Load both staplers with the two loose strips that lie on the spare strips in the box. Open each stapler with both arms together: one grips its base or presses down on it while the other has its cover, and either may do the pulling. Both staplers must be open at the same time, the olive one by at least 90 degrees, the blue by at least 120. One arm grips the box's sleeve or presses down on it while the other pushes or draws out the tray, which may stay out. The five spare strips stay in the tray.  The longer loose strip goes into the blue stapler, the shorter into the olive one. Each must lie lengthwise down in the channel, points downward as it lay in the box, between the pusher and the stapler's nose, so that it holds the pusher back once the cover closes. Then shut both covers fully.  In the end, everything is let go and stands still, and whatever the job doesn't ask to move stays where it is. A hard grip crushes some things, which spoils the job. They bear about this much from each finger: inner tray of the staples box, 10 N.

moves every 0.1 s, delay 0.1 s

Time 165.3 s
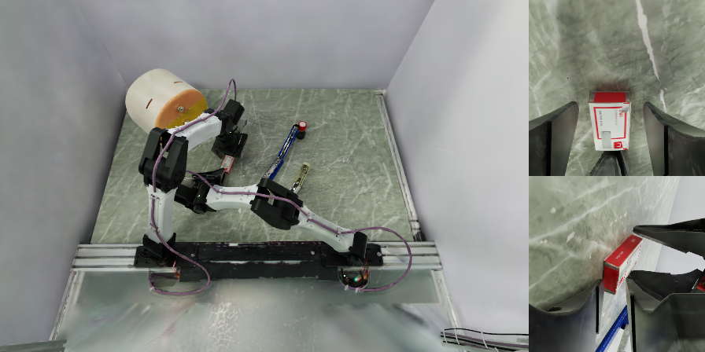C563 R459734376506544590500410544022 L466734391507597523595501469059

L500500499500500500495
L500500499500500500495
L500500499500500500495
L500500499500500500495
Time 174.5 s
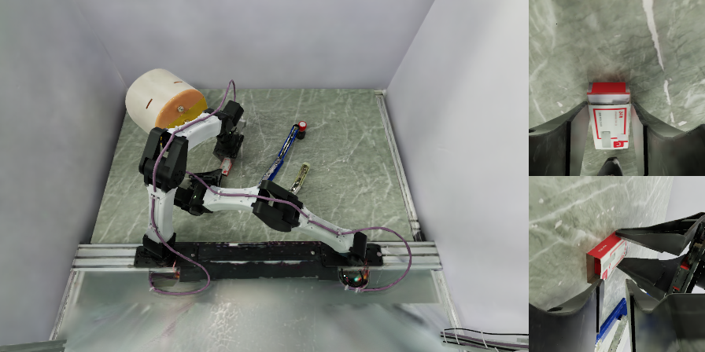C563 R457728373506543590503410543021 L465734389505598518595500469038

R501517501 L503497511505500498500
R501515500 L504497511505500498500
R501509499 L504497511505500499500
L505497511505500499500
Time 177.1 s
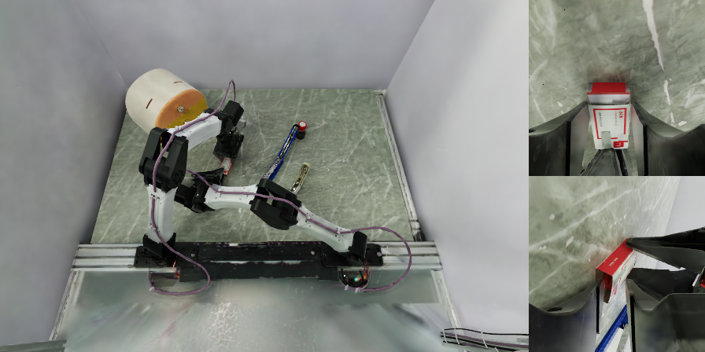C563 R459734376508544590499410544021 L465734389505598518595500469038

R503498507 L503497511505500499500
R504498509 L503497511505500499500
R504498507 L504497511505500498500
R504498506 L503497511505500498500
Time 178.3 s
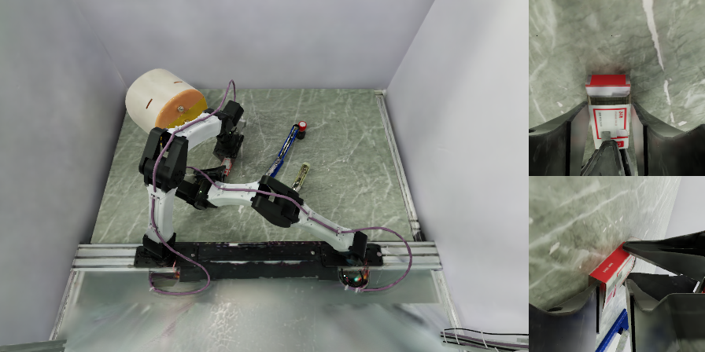C563 R460734379507545589500411545021 L465734389505598518595500469038

R499498500 L504497510505500499500
R499498500 L503497511505500499500
R499498500 L503497511505500499500
R499498500 L503497511505500499500
R499498500 L503497511505500499500
R499498500 L503497511505500499500
R499498500 L503497511505500498500
L503497511505500499500
R499498500 L504497511505500499500
L504497510505500499500
L503497511505500499500
L503497511505500498500
L503497511505500499500
L504497510505500499500
L504497510505500499500
R496497491 L503497510505500499490
R493497482 L503497511505500499490
R491496475 L503497510505500499504
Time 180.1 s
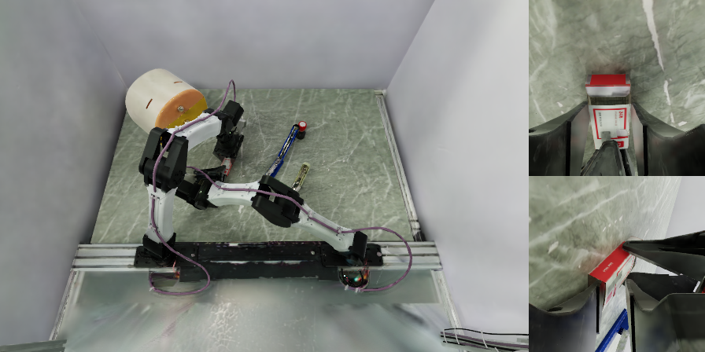C563 R460733379507545589501411545021 L465734389505598518595500469037

R490496468 L503497510505500499500
R491497472 L503497510505500499500
R496503480502499497500 L503497510505500499500
R504507490501501495500 L503498508504500499500
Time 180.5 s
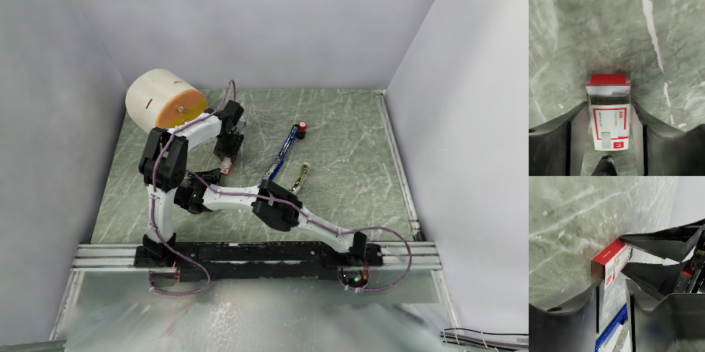C563 R454729371503545589505411545021 L465734390506598520595501469037

R508506497501502495500 L502498505
R508497499501502497500 L501498504
R505490500502502500500 L501498504
R503487500 L501498503
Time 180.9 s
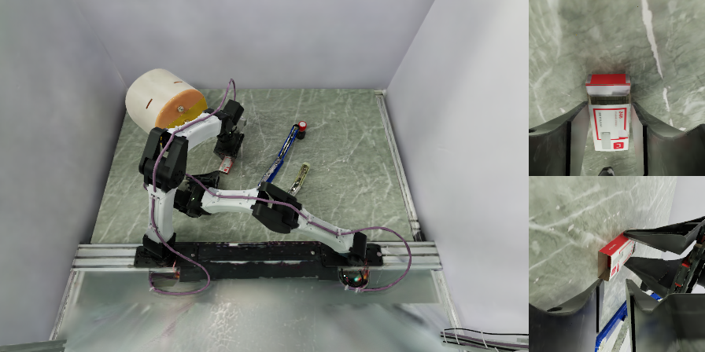C563 R455729370503545589504411545021 L465734391506597522595501470037

R503486500 L501498502501500499514
R503487500502501500500 L501498501500500499506
R503491500 L500499499499500500513
R504494499 L498499493497500501505
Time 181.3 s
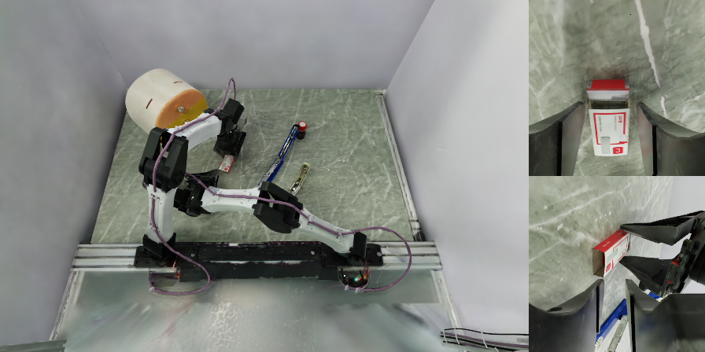C563 R454725370503544590506410544021 L466734393507596526595501470045

R504497499 L498500491496500501506
R505500499 L497500492496500501500
R505501500 L497499493497500501500
R505501500 L498499494
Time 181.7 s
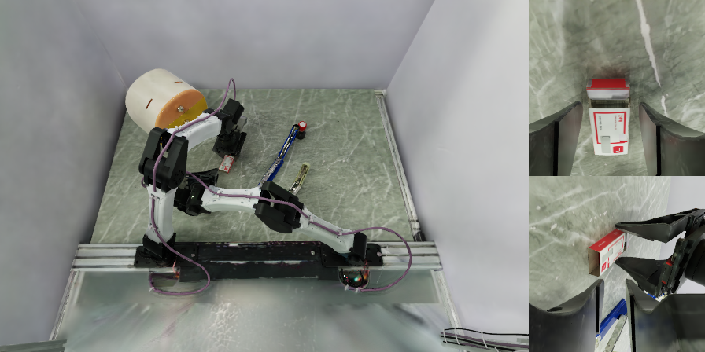C563 R454724370502544590507410544021 L466734392506597524595501470052

R505502501 L501499500
R505503502 L503498505
R506504505 L503498508
R507505507500500497500 L505498511
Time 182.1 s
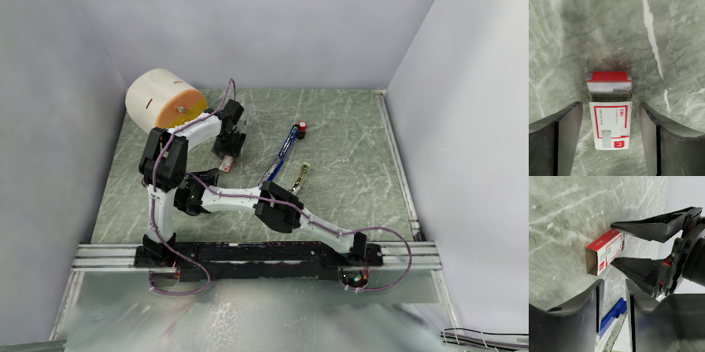C563 R455724371503543590506410543021 L466733392506597523595501470052

R507505509500500497500 L504501510
R506504512 L504503508
R506504513500500498500 L503502508
R504503510 L503502507
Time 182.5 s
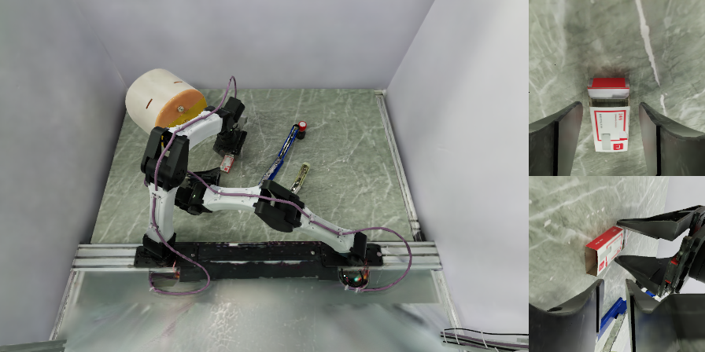C563 R456725373504543590505410543021 L466733393506597523595502470052

R503503507 L503501506
R501502504 L503501505
R501503502 L502502505
R501503502 L502502505
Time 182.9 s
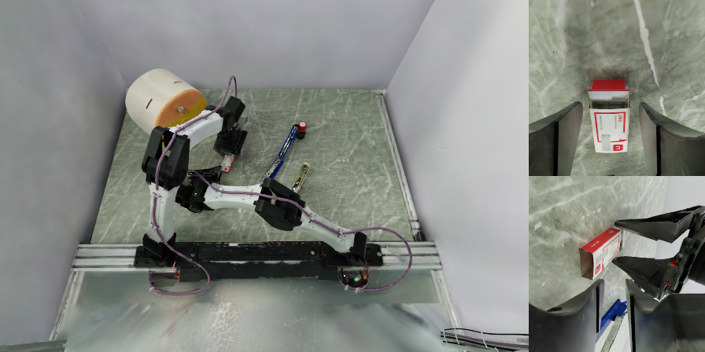C563 R457725374505542590504409542021 L466733394506597523595502470052

R501503502 L502502505
R501503502 L503502504
R500502502 L502501503
R500502501 L502500503
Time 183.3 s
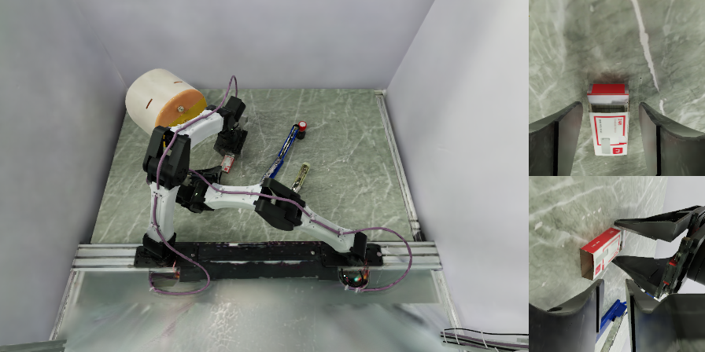C563 R457725374505542590503409542021 L467733394506597523595502470052

L501499502
L501499502
hold
R499505499499500499500
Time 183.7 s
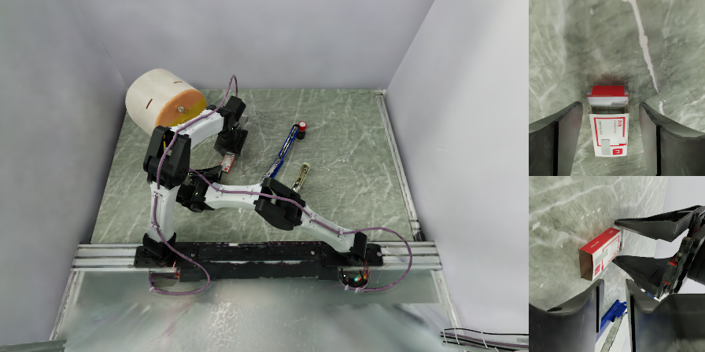C563 R457725374505542590503409542021 L467733395506597523595502469052

R500508499
R500510499498500498500
R501513499498500497500
R501516499498500496500
R501519499498500496500
R501519499498500496500
R501519499498500496500
R501519499498500496500
R501519499498500496500
R501518499498500496500
R502515499498500497500
R502509499
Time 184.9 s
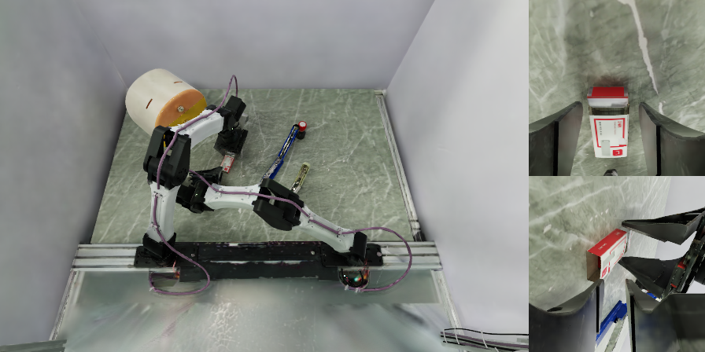C563 R458730374506543590500410543021 L467733395506597523595502469052

hold
R499498500
R499498500
R499497500
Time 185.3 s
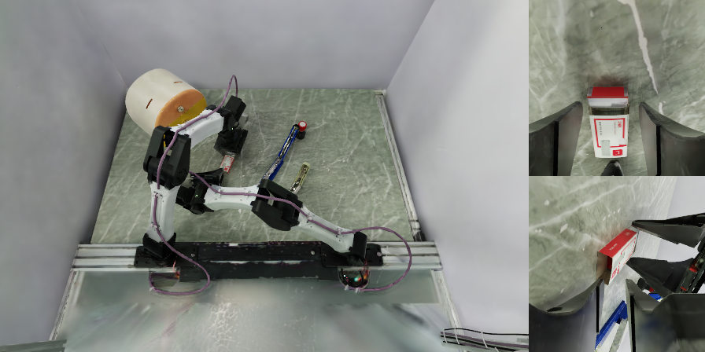C563 R458731374507544590499410544021 L467733395506597523595502469052

R499497500
R499497500
R499497500
R499497500
R500498500
R500498500
hold
R500498500
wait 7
R500500500
R500501500500500499500
hold
hold
hold
hold
R501503500
R501504500
R501504500
R501504500
R501504500
R501504500
R501504500
R501504500
R501504500
R501504500
R501504500
R501504500
R501504500
R501504500
R501504500
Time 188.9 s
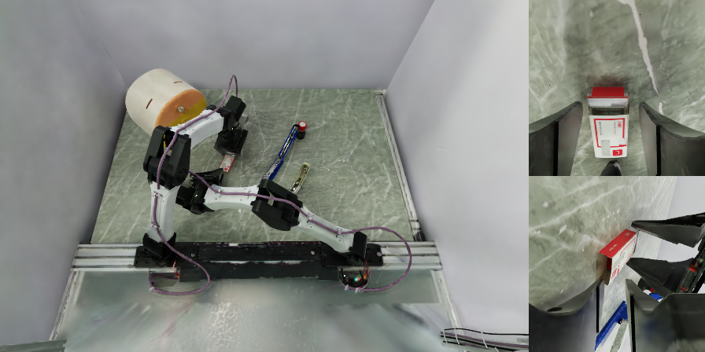C563 R458731374506544590500410544021 L467733395506597523595501469052

R501504499
R502504499
R502504500
R501503500
hold
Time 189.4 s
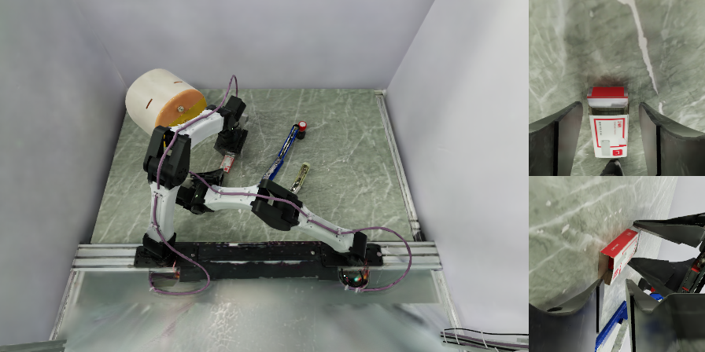C563 R458732374507544589500410544021 L467733395506597523595501469052

hold
R499498500
R499497500
R499497500
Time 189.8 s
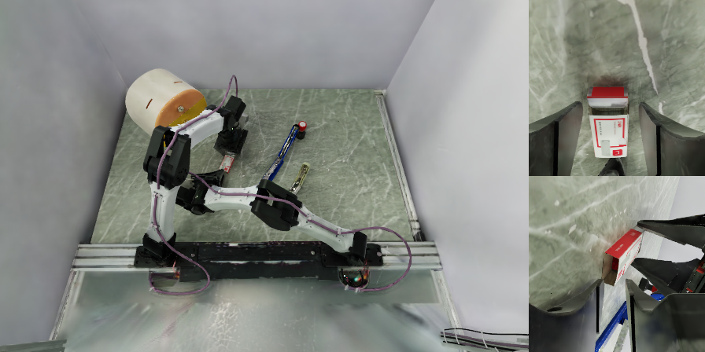C563 R458732374507544589499410544021 L467733395506597523595501469052

R499497500
R499497500
R499497500
R499498500
R500500500500500499500
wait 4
L500499503
L501499506
L502499509
L503499510
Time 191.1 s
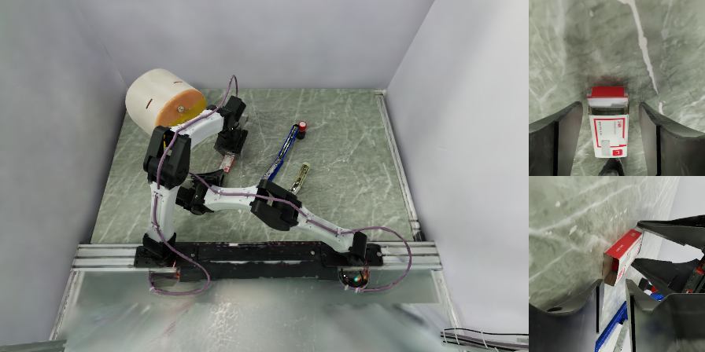C563 R458733374507544589499411545021 L467733395506597523595501469052

L502500509
L500502505
L499502503
L499502503
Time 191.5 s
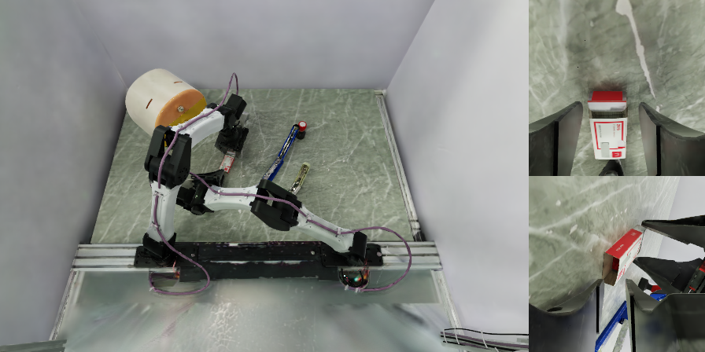C563 R458733374507544589498411545021 L468733397506597524595501469052

L500502504
L500502504
L499501502
hold
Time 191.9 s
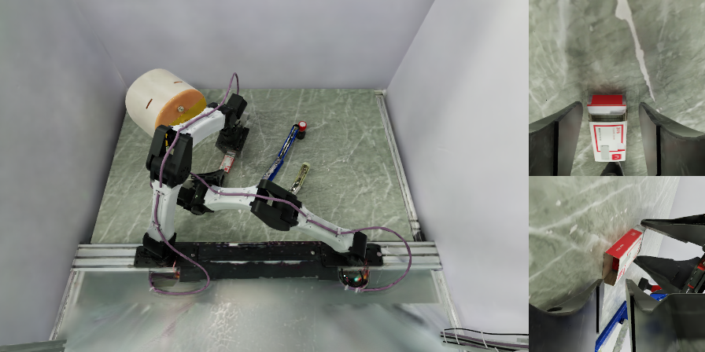C563 R458733374507544589498411545021 L468733397506597523595501469052

L498499500
L499499501
hold
hold
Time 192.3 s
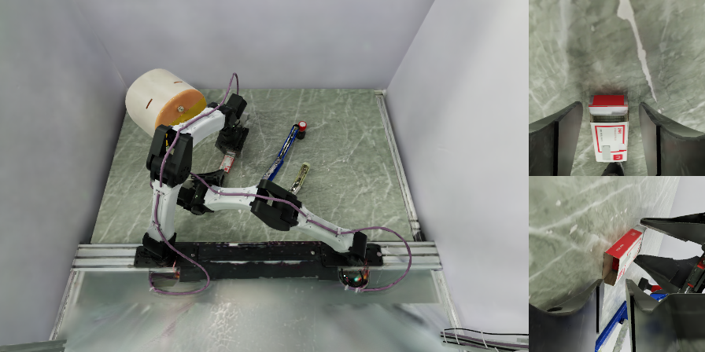C563 R458733374507544589498411545021 L468733397506597523595501469052

hold
L500499501500500499495
L500499501500500499495
L500499501500500500495
L500499501500500500495
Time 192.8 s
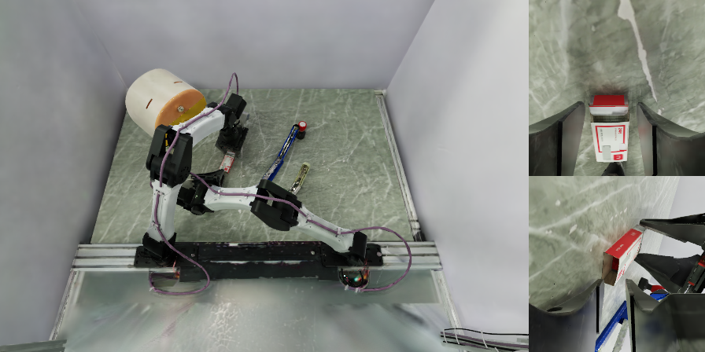C563 R458732374507544589498410545021 L468733397506597523595501469047

L501499500500500500495
L501500499500500500495
L500501499500500500495
L500501499500500500495
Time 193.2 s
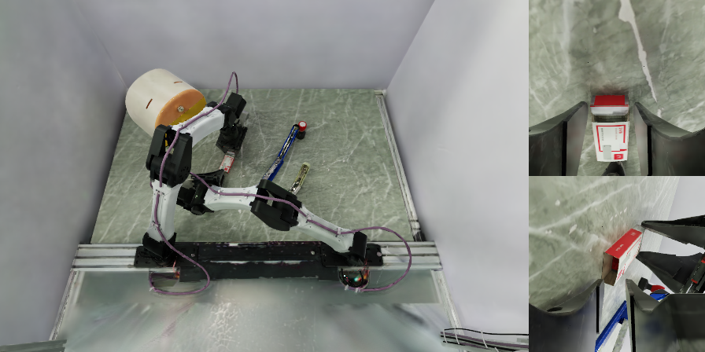C563 R458732374507544589498410545021 L468733398507597523595501469041

L500501499500500500495
L500501499500500500495
L500501499500500500495
L500501499500500500495
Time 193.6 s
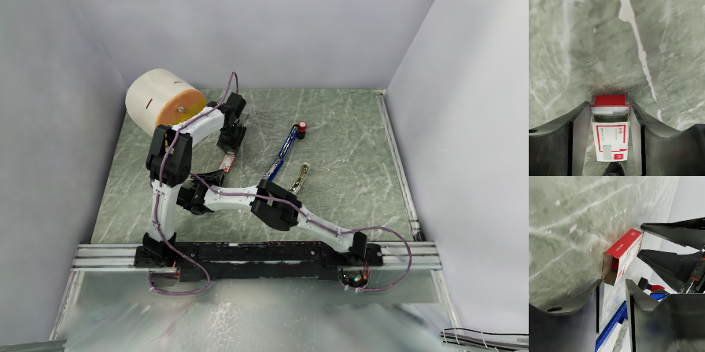C563 R458732374507544589498410544021 L468733398507597523595501469034

hold
hold
hold
L501501501500500500508
L502501503
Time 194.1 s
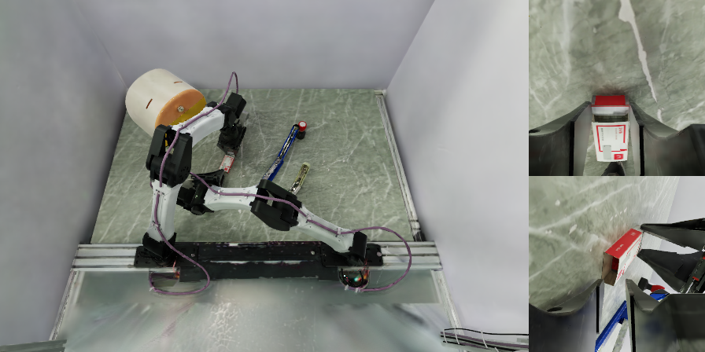C563 R458732374507544589498410544021 L468733398507597523595501469034

L503501507
L504501510
L505501514
L505501516
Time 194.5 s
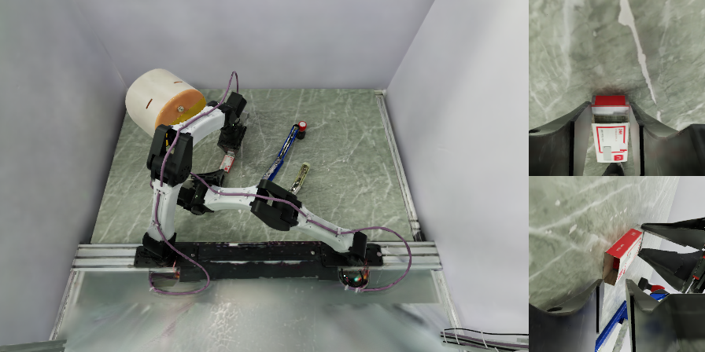C563 R458732374507544589498410544021 L468733400507597523595501469034

L505501516
L504501514
L502501510
L501500508
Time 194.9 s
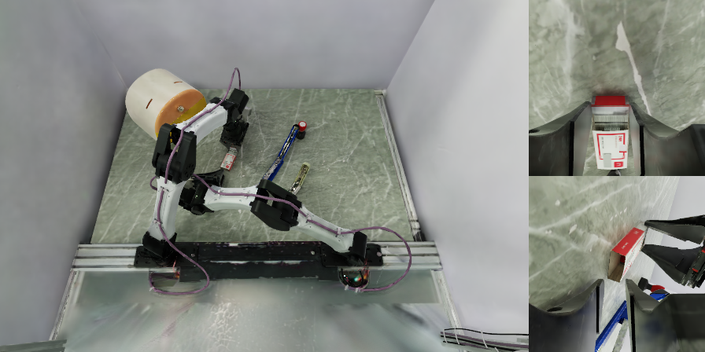C563 R458732374507544589498410544021 L470733403507597524595501469034

L500500508
L501500509
L501500509
L500500508
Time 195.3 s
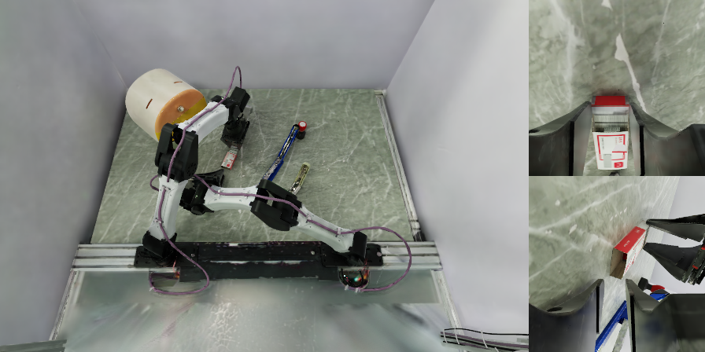C563 R458732374507544589498410544021 L471733405507597524595501469034

L500500508
L499501506
L498500504
L498501503
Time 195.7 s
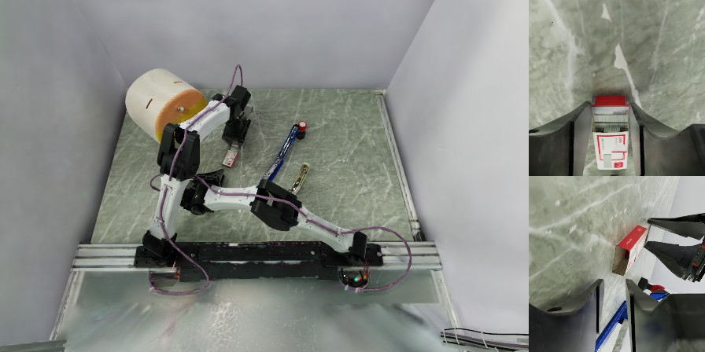C563 R458732374507544589498410544021 L472733407507597524595501469034

L498501503
L498501502
L498500502
L498501501
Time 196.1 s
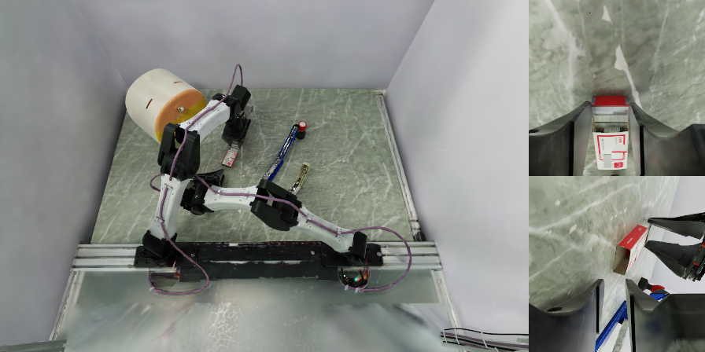C563 R458732374507544589498410544021 L471733407507597523595501469034

L498500501
hold
hold
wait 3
L500500500500500500518
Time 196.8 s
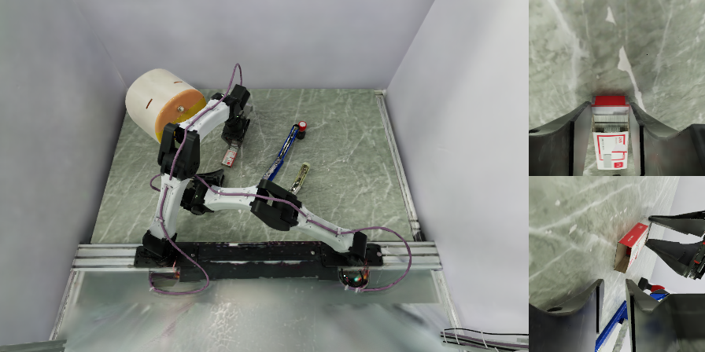C563 R458732374507544589498410544021 L471733407507597523595501469034

L500500500500500500518
L500500500500500500515
hold
hold
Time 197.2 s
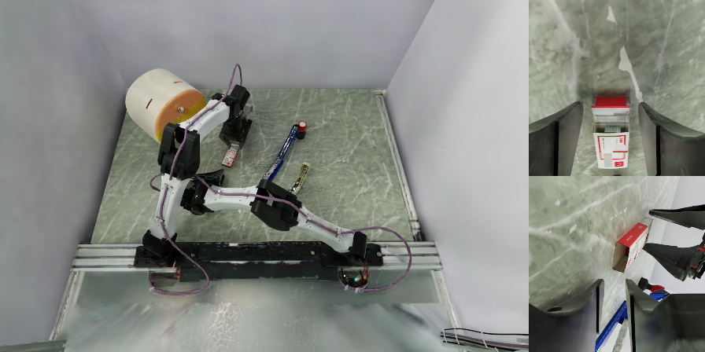C563 R458732374507544589498410544021 L471733407507597523595501469052

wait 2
L500499496
L499499494
L498499491
L498497490
L498493490
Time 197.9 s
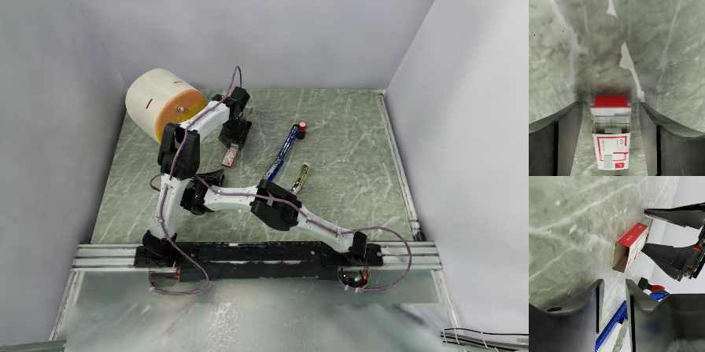C563 R458732374507544589498410544021 L470735406506597522595501469052

L498493488
L498493488
L499493491
L500493494
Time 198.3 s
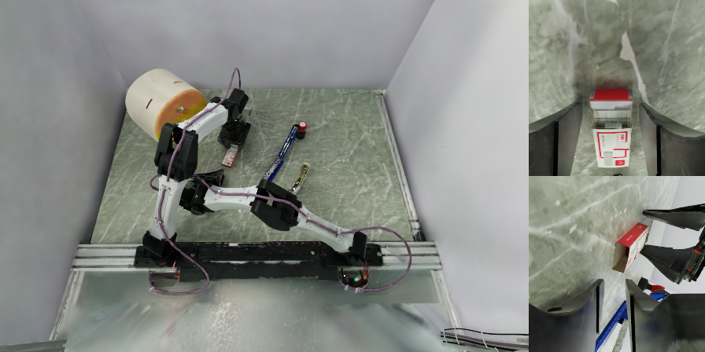C563 R458732374507544589498410544021 L469735404507597522595501469052

L500493494
L500493494
L501493495
L502493498
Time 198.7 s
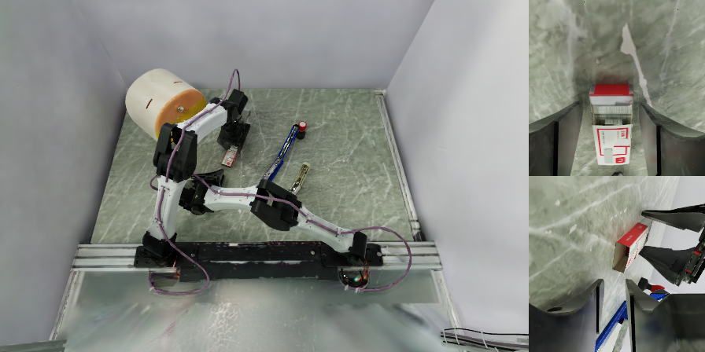C563 R458732374507544589498410544021 L469735402506597521595501469052

L502493501
L501493502
L501495501
L501497501
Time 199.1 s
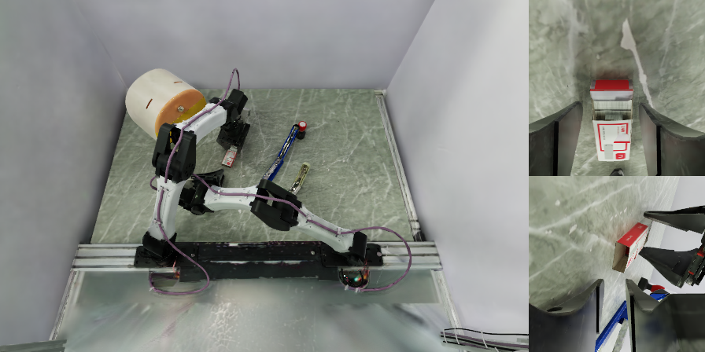C563 R458732374507544589498410544021 L469733403507597523595501469052

hold
hold
hold
L500501500500500500495
L500501500500500500495
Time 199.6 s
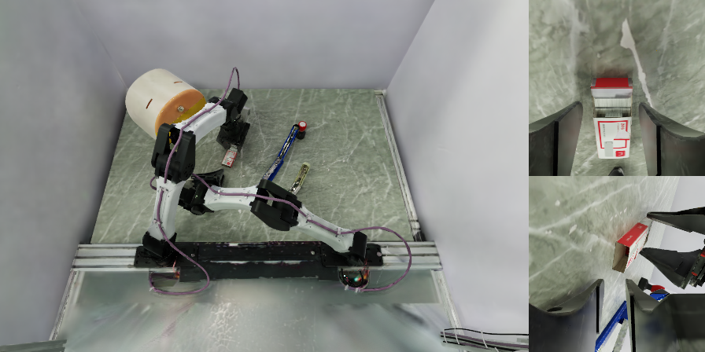C563 R458732374507544589498410544021 L469733403507597523595500469051

L500501500500500500495
L500501500500500500495
L500501500500500500495
L500501500500500500495
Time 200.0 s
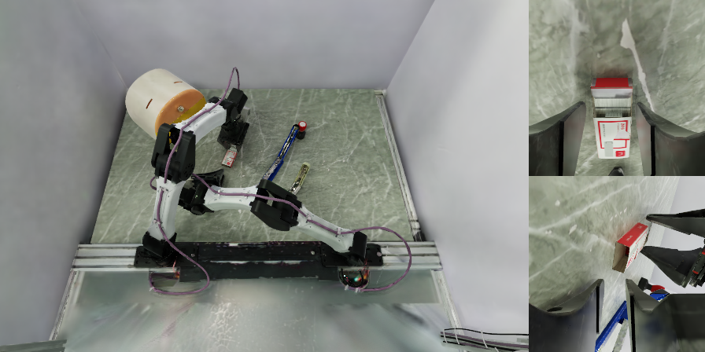C563 R458732374507544589498410544021 L469733403507597523595500469043

L500501500500500500495
L500501500500500500495
L500501500500500500495
L500501500500500500495
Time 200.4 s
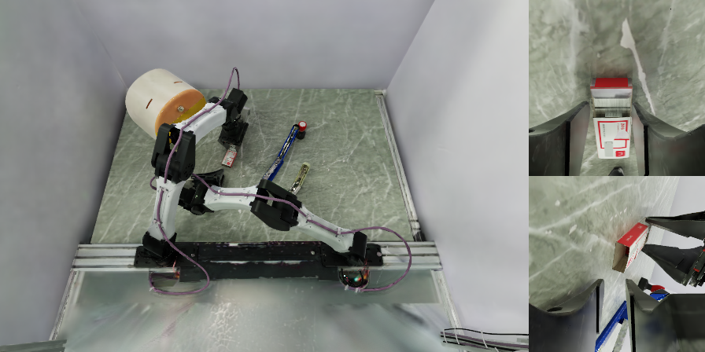C563 R458732374507544589498410544021 L469733403507597523595500469037

L500501500500500500495
L501500501500500500495
L501500501500500500495
hold
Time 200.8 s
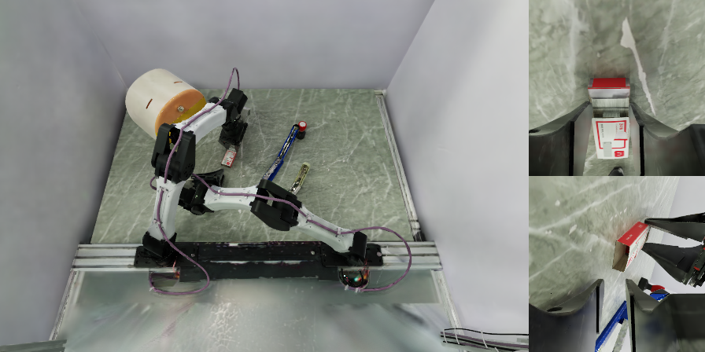C563 R458732374507544589498410544021 L469733403507597523595500469033

hold
L501500503500500500508
L502500505
L503500509
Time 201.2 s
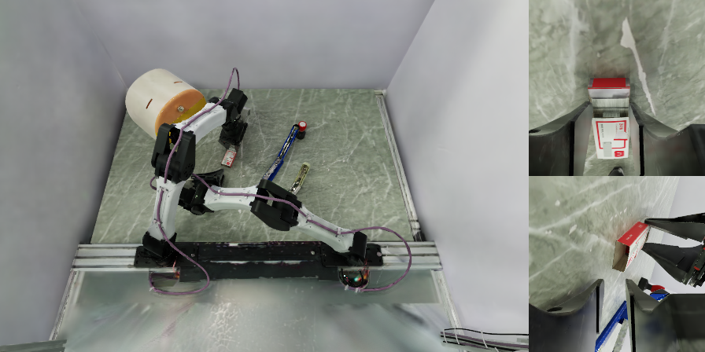C563 R458732374507544589498410544021 L469733403507597523595500469033

L504500512
L504504513
L502511510497500502500
L501515508495500503500
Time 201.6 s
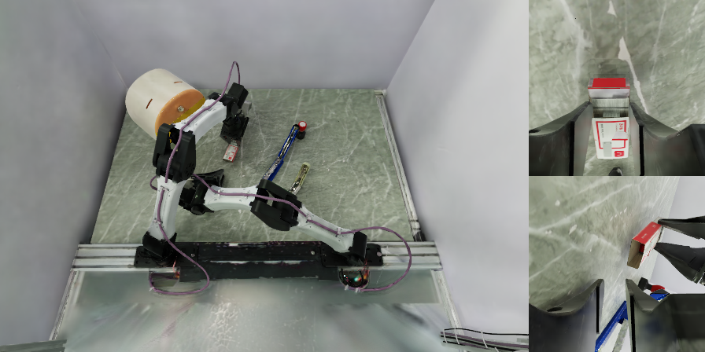C563 R458732374507544589498410544021 L471729407509596527595500469033

L500515507495500503500
L501513508496500502500
L500512507496500502500
L499512504496500502500
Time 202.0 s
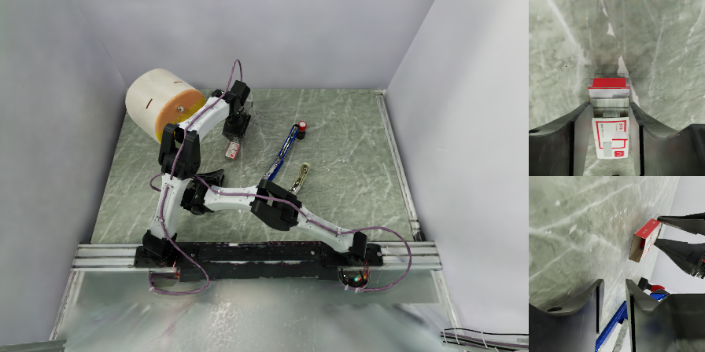C563 R458732374507544589498410544021 L472730411508596526595500470033

L499512504496500502500
L498513500496500502500
L498512499496500502500
L498513498496500502500
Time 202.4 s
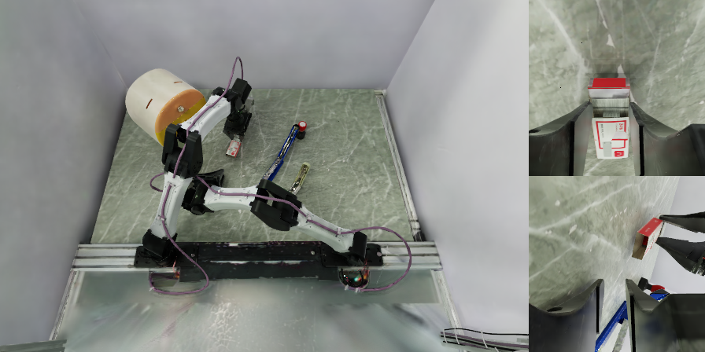C563 R458732374507544589498410544021 L473730412508596526595500470033

L498512498496500502500
L498512499497500502500
L497513498497500502500
L498512498497500501500
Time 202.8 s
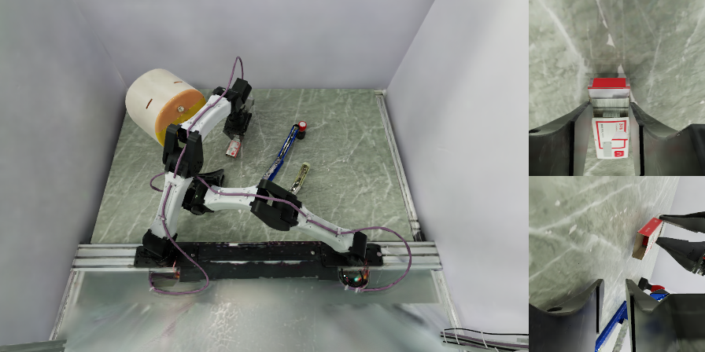C563 R458732374507544589498410544021 L473731412507597525595500470033

L498508498
L499504499
hold
hold
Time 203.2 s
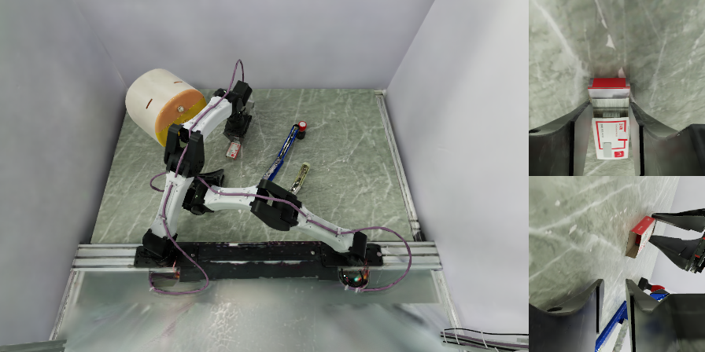C563 R458732374507544589498410544021 L473733412507597523595501470033

L500499497
L500499494500501500500
L501499489500502500500
L501498484500503500500
R501497499500498501500 L501498478499503501500
R502495498500496501500 L501499473498504501500
R504492496500493502500 L503499470498505501500
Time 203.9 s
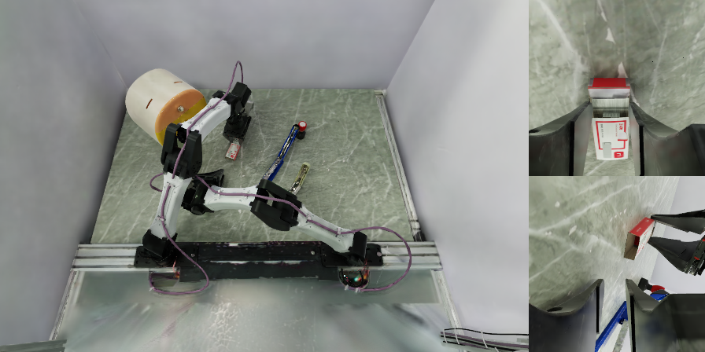C563 R459734374507544590498410544021 L472733409507597524595501469034

R504482494500490503500 L504498468498506501500
R502478493499488505500 L505498468498506501500
R497475494499487508500 L505497469499506501500
R494473498500488509500 L504497471499506500500
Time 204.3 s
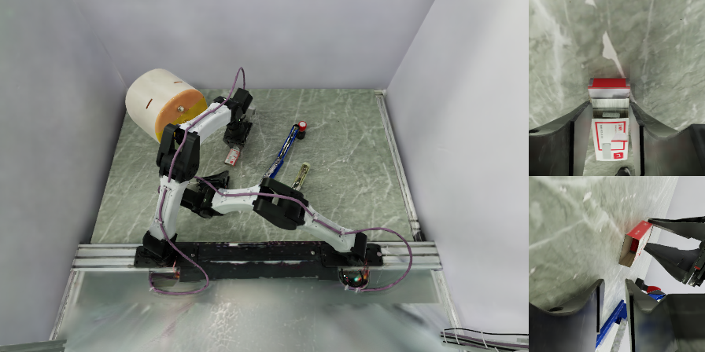C563 R464733373502543590491410543021 L473733402507597523594501466034

R493474499500488510500 L504497472500506500500
R494477503500489509500 L504497477500505500500
R497481506499490508500 L504498479500505500500
R497483509499491507500 L503498484500504500500
